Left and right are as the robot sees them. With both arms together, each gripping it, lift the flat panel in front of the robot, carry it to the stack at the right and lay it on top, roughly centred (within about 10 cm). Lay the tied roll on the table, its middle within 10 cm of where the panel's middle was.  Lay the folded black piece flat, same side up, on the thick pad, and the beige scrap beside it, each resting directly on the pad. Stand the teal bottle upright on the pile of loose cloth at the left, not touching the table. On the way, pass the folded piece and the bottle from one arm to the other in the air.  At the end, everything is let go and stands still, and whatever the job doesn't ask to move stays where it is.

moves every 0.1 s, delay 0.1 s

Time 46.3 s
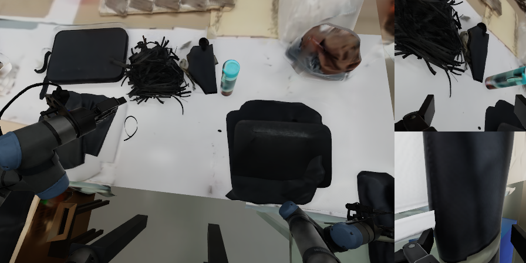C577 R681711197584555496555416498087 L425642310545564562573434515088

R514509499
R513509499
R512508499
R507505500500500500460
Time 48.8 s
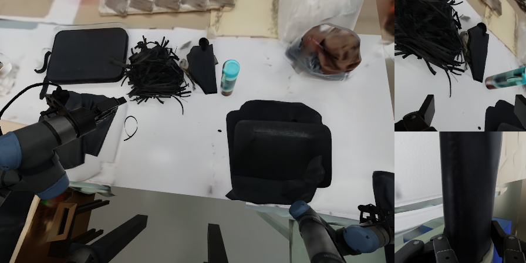C577 R687704197584554496554416497046 L425642310545564562573434515088

R495465500500500500460
R492457501500500500460
R492461501500500499460
R494470501500500500461
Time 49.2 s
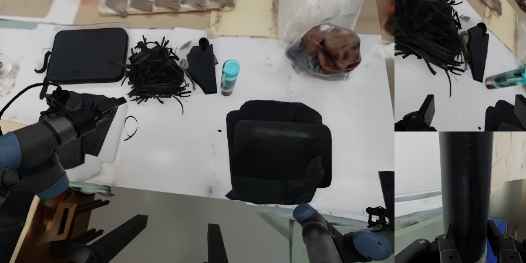C577 R685692197584555496555416498038 L425642310545564562573434515088

R498485501500500500462
R499492500500500500462
R500498501
R500498501
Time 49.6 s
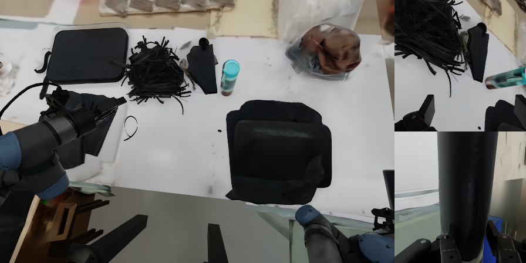C577 R684687197583555496555417498036 L425642310545564562573434515088

R500498501
R500498500
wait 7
R493496503
R486491506
R472483511500499499490
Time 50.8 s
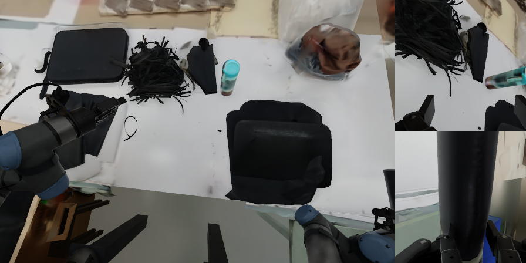C577 R683686197584555496555416497036 L425642310545564562573434515088

R463477514
R447473519500496499490
R439472521500494499490
R430480521500490499490
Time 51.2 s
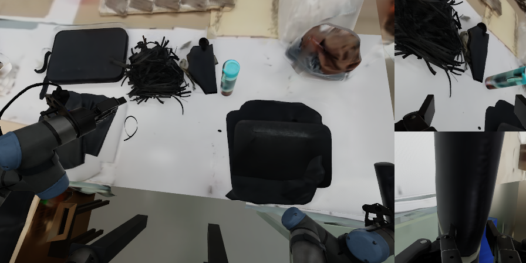C577 R668677203584553499553416499036 L425642310545564562573434515088

R428488519500487499490
R425497517500485500490
R425499517500484499490
R424501517500483500473
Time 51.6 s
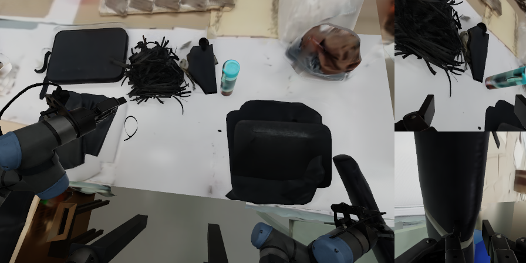C577 R645672209585552511552415506027 L425642310545564562573434515088

R424501517500483499483
R424501516500483500495
R500500500500500500500
R500500500500500500500
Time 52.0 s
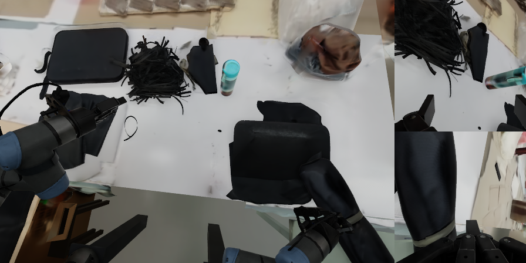C577 R615672216581551529549414516000 L425642310545564562573434515088

R510501498
R477503505499495500500
R501502499
R500503500
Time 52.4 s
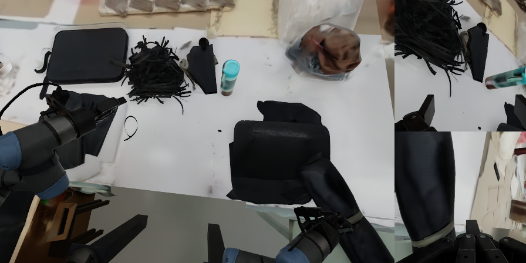C577 R617671215581551529549414516000 L425642310545564562573434515088

R500502500
R500502500
R500502500
hold
hold
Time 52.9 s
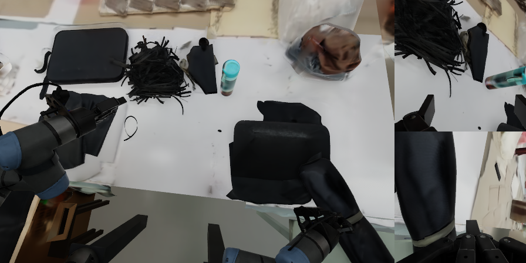C577 R617672215581551528549414516000 L425642310545564562573434515088

hold
hold
R500506496501501499540
R500512493501502498540
R500525485501505495540
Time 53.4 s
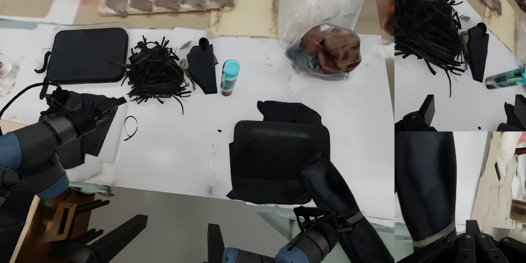C577 R617673215581551528548414515006 L425642310545564562573434515088

R500532482500506494540
R499541476500508493540
R500543475501508493540
R502544476501508492538
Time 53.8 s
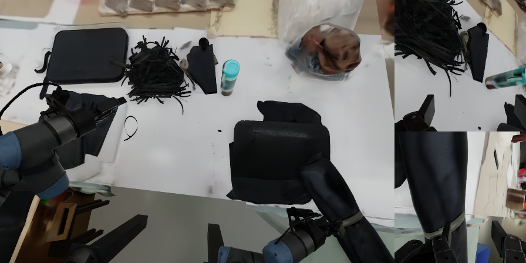C577 R617685208587544522543410511055 L425642310545564562573434515088

R504543479501507493526
R510537486500505495514
R516532492500503497500
R521525499
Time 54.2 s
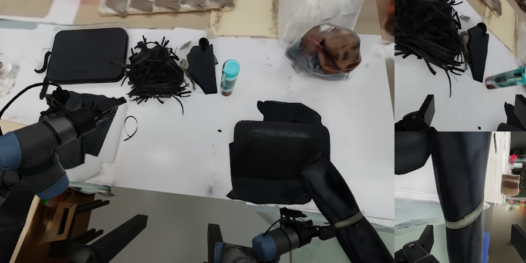C577 R619700201592537515536407506087 L425642310545564562573434515088

R522523501
R518517502
R515513501
R507506501
